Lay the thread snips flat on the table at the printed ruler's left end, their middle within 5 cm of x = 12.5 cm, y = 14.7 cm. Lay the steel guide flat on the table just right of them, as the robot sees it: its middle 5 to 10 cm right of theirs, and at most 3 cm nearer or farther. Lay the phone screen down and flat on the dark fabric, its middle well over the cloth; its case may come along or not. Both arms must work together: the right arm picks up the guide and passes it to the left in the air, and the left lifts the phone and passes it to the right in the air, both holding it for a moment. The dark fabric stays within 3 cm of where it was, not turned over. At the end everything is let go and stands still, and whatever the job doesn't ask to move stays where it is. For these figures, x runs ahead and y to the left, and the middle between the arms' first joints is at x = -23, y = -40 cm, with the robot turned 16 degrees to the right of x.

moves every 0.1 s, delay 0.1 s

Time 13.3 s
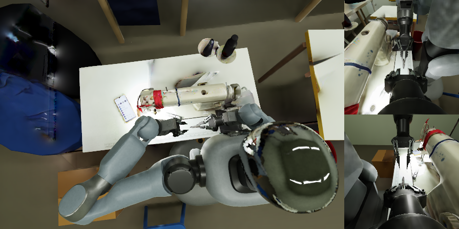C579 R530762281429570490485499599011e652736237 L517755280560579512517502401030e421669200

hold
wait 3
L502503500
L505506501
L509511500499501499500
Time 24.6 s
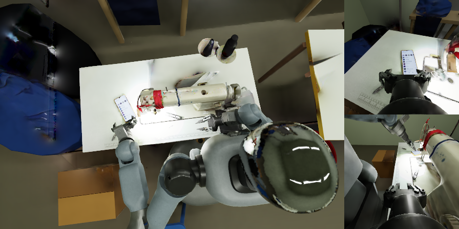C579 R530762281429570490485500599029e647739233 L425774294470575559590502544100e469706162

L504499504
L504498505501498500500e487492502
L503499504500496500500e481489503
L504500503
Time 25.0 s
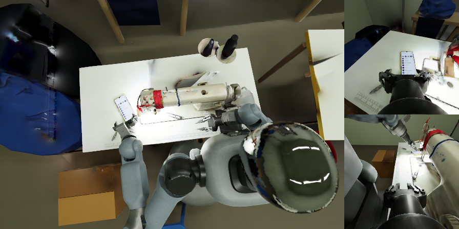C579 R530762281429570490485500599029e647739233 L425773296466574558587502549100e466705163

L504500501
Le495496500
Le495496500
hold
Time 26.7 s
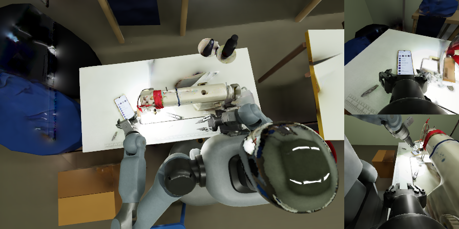C579 R530762281429570490485500599029e647739233 L428778301466575557587502549100e454701169

L498506507e475486513
L498507504
L499508503
L498503503
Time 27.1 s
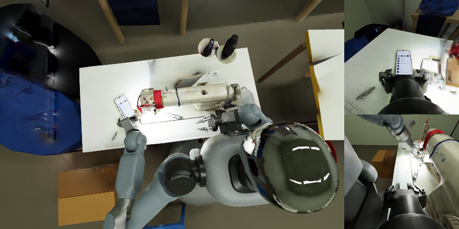C579 R530762281429570490485500599029e647739233 L428780303466575558587502549100e448699172

L497503503e487492508
L497504504e484491510
L497504502
L498502500500499500460
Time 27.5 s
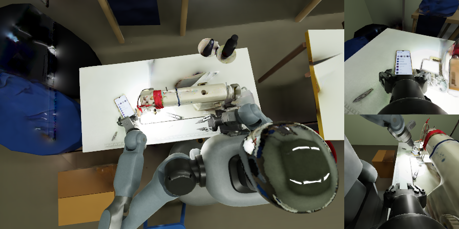C579 R530762281429570490485500599029e647739233 L428782305466574558587502549100e445697175

L498500501500499500460
L499500501500499500460
L499500501500500500460
L499500501500500500460
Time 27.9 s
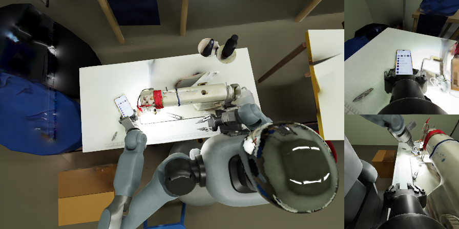C579 R530762281429570490485500599029e647739233 L427782305466575557587502550076e445697175

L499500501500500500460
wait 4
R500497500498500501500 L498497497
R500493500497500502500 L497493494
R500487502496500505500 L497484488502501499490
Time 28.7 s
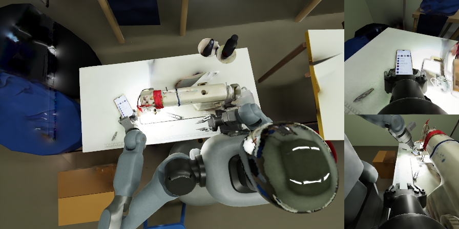C579 R530760281428568488485502599029e646739232 L426781303465575557587502550076e446695173

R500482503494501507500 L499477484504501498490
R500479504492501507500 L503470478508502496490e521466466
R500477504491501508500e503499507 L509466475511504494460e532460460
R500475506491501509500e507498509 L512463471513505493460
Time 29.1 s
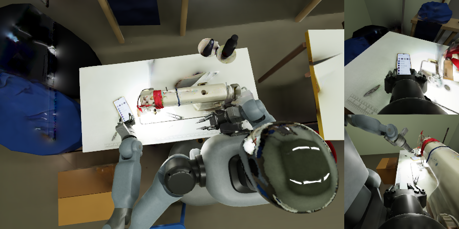C579 R529751281420557481484511598029e645739232 L428770296473570566588491546037e453686163

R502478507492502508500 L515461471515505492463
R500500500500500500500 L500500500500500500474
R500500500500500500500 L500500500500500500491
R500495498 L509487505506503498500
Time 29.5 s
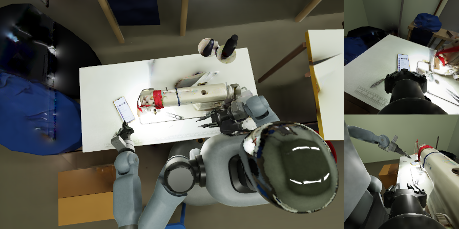C579 R529747282418553479484515598029e646739234 L430764292478565573589483542000e462677154

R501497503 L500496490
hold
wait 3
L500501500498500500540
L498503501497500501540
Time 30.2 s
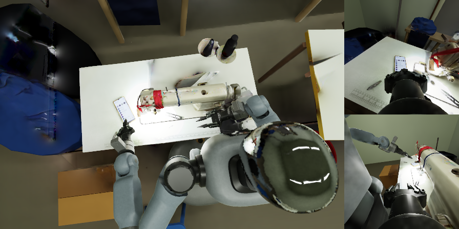C579 R529746282417551479484516598029e646739234 L431762291479564574589481541003e463677153

L496507503494500502540
L494510504491499502540
L493512506490498502540
L492512506489498503540
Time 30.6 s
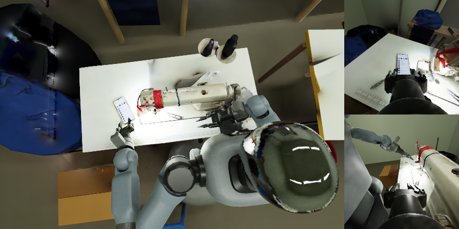C579 R529746282417551478484516598029e646739234 L427767292475571565588489545064e456679158

L493514507489499503536
L493514507489499503523e464498529
L495516509491499502511e463494532
L498517511493500502500
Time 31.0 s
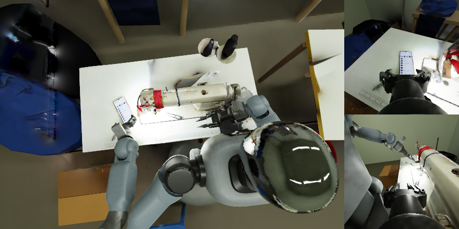C579 R529746282417551478484516598029e646739234 L425772295471579554588499548100e444681168

L500517511496499501500
L502514512
L502512510e484497519
L501507506e488494513
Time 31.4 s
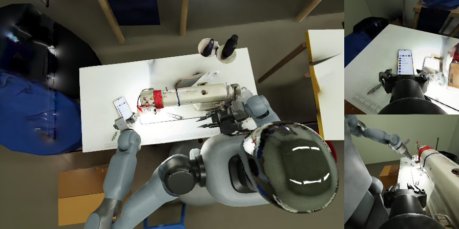C579 R529746282417551478484516598029e646739234 L426778299470581551587501549100e436681177

L499506503
L499508502
L499507504
L499506504
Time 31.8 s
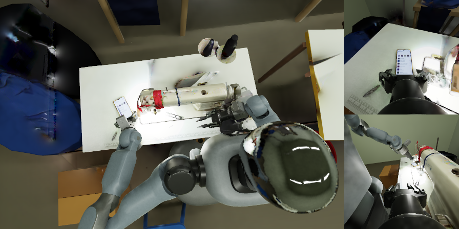C579 R529746282417551478484516598029e646739234 L426780301470581551587502548100e433681181

L499505504
L498505504
L498506503
L498504502500500500460
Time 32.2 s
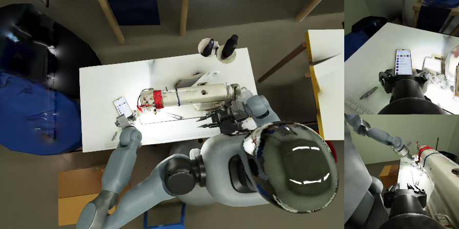C579 R529746282417551478484516598029e646739234 L426782302470581551587502548100e432681183

L498501501500500500460
L499500501500500500460
L500500500500500500460
L500500500500500500460
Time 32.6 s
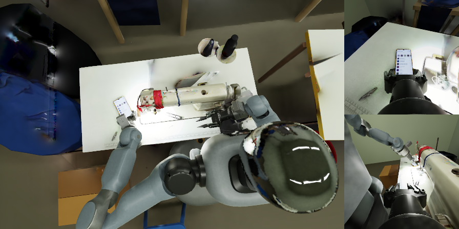C579 R529746282417551478484516598029e646739234 L426782302470581551587502548076e431681183

L500501500500500500460
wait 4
L500498500
L500497500
L499491498
L498486497
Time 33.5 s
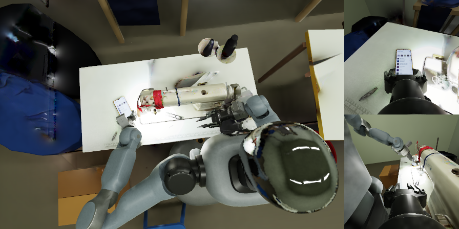C579 R529746282417551478484516598029e646739234 L425781302470581550587502548076e432681182

L497483496
L497483494
L497486494
L498490496
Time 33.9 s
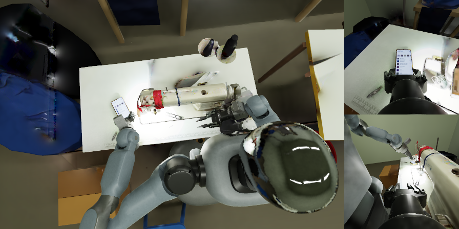C579 R529746282417551478484516598029e646739234 L424776299470581550587502549076e434679178

L500494499e499492499
L500497500e497493502
L501497501
L501497502
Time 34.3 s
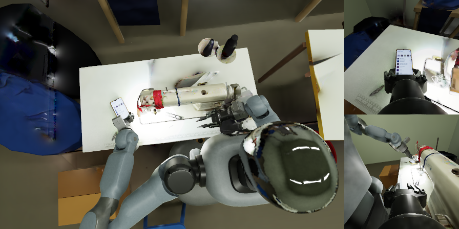C579 R529746282417551478484516598029e646739234 L424775298470581550587502549076e435678177

L500497502
L500498502
L500498502
hold
hold
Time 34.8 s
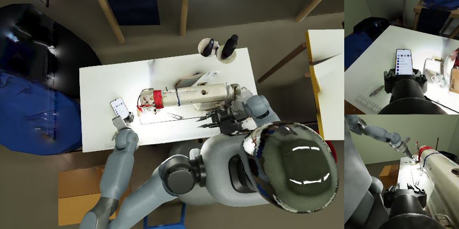C579 R529746282417551478484516598029e646739234 L424775299470581551587502548076e436678176

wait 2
R499497500499500501500 L501495496502501499490
R499494500498500502500 L503491491504501497490
R498490501496501504500e509496507 L506484481507502495490
R498487502495501505500e512495509 L508478476510504494490e538478458
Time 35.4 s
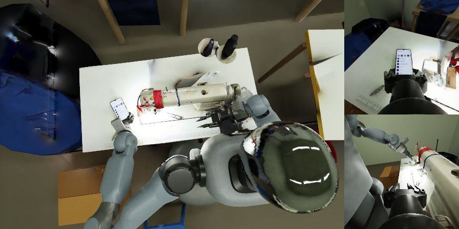C579 R528743282415547477484518597029e646739234 L425770297475578557589495546076e441675170

R500494502497500502500 L504484480506502496490e527478472
R499492502496501503500 L504484480506502496490
R498488501495501505500e507497505 L508477479510504494490
R498487501494501505500e510495507 L505478473510503494490
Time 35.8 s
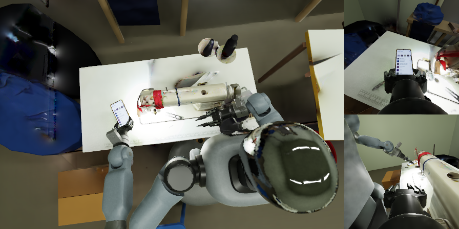C579 R527738282412539475483523596029e648738236 L429762289484572568590482540076e454668158

R498490502495500504500 L504477474510502494490
R497487501495501505500 L504477473510503494490
R498487502495501505500e505497504 L503479474509503495490
R498486501494501505500e508496506 L507478478510502494490
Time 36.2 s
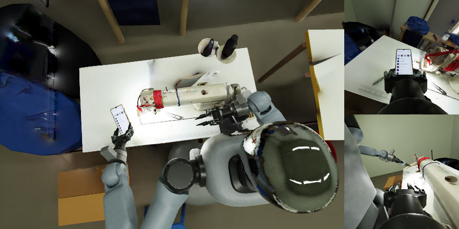C579 R526732283409530473482529594029e649738238 L432752280494562578590469531076e470661149

R498488502494501505500 L513475481511503493490e535498488
R497489501495500504500 L511480485509503494490e529503491
R497489501495501504500e504498504 L513481493509502494490
R497486501494501506500e507496505 L521477498511503494490
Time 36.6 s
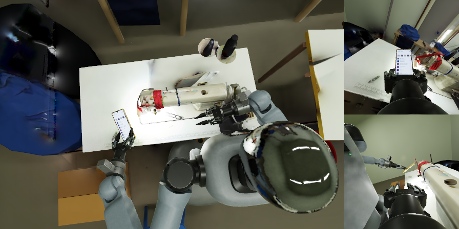C579 R525728283407523472480534592029e650737239 L437744275502552586588459522076e480659145

R498490501495500505500 L522479499511503494490
R498490502495500504500 L523479502510503493490
R497486501495501505500 L526477504511503493490
R498486501495501505500e508496505 L526478504511503494490e515507497
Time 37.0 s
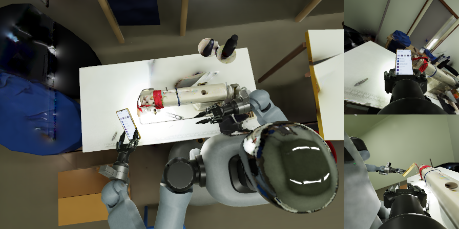C579 R524721284405512471478539589029e651737240 L448733276512536593585448510076e486660144

R498487501494501505500e512493508 L527478504511503493490
R498490501495500504500 L528476504512504493490
R497489500495500504500 L527477504511504493490
R497487501495501505500e506496505 L526477504511503493490
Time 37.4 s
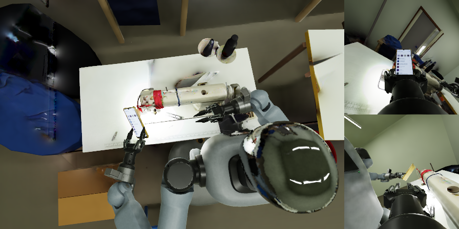C579 R523716284404503471475544586029e653736241 L459725278520520596580440496076e490662143

R497486502494501506500e510494507 L528476504512503493490e501498500
R497490501495500504500 L527477504511504493490e496497500
R497488501495500504540 L528478503510505493490
R496485501494501505540e506496506 L528476504511504493490
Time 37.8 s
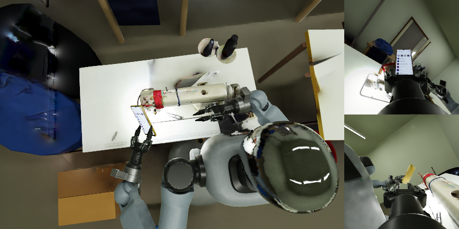C579 R522709285404493471472549583038e654735242 L469715279526504597574435483076e491662143

R497486502495501505540e511493509 L527476504511503493490
R496484500494500505540 L532472505513504492490e495505501
R495476501493500507533 L537467505516505491490e491508502
R494472501492501508522e499501505 L542465505517507490490
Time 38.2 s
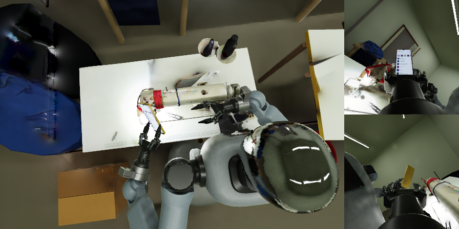C579 R521702286405483473468553579087e654735244 L480706281530486594567432469076e491665143

R494471502492501508509e503498508 L541465506517506489490
R494473500493500507500 L541464506517506489490
R493471500493501507500 L540463505517506490490e490526505
R494472500493501507500e498501506 L536466504515506491490e486525506
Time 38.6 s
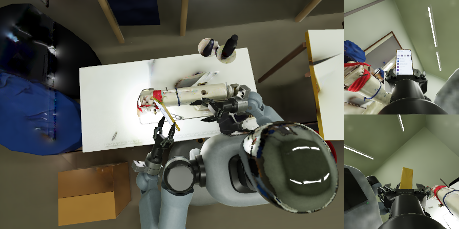C579 R518691287408469477463557573102e652736246 L497692283534461586554433448076e490674144

R495474500493500507500e503498511 L535469503514506491490
R496485499496499504500 L525477502511504493490
R497490498497500503500 L516483501508502496490
R498495499e506496507 L507492500503501498490e493506503
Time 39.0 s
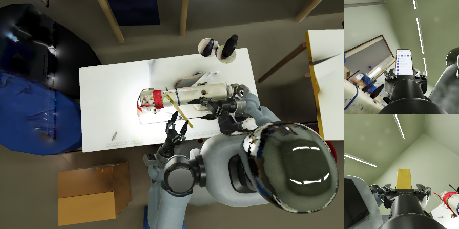C579 R517681288411459481458560569102e651736248 L509682285535444575544439434076e487684146

R499498498e508495507 L502496500e493500501
R500502498
hold
hold
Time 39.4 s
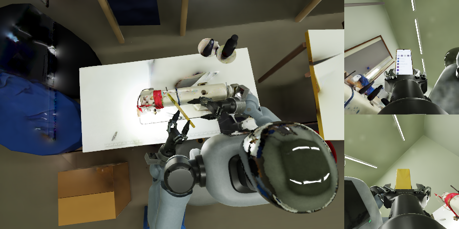C579 R516681287411459481458560568102e652736250 L510681285534443574543439433076e485685147

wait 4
R496498500
R492496500
R486491499e495501519
R483489499e494500524
R486492498500499499500
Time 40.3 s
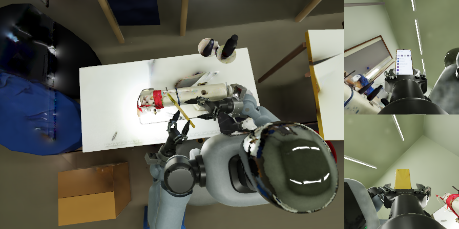C579 R512679287411459482459561568102e651736252 L510681285534443574543439433076e485685147

R489493498
R490493498
R491493498e498498516
R492494498e501495517
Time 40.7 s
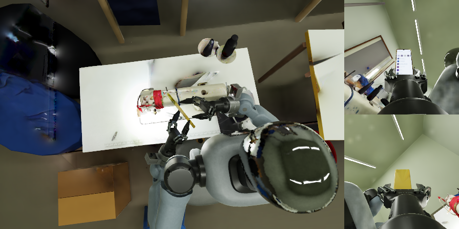C579 R507676287411459482458561567102e648737258 L510680285534443574543439433076e485685147

R493497498
R495497499
R495497499
R495497499e499498510
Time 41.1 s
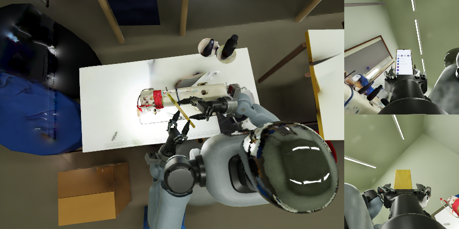C579 R505675286410460482459561567102e647736261 L510680285534443574543439433076e485685147

R494497499e500497512
R497499500501500500460
R499499500500500500460
R500500501500500500460
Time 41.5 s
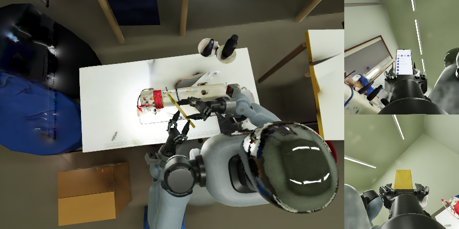C579 R504675286411459481458561568085e647736264 L510680285534443574543439433076e485685147

R500500501500500500460
R500500501500500500460
R500500501500500500460
hold
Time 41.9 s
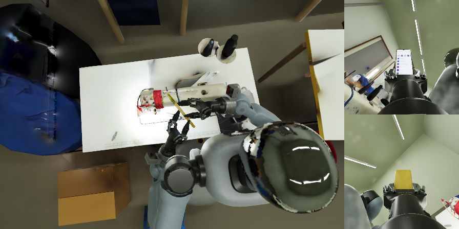C579 R504674286411459481458561567076e647736264 L510680285534443574543439433076e486685147

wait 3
L500500500500500500524
L500500500500500500524
L500500500500500500521
R500498498 L499502501500500500508
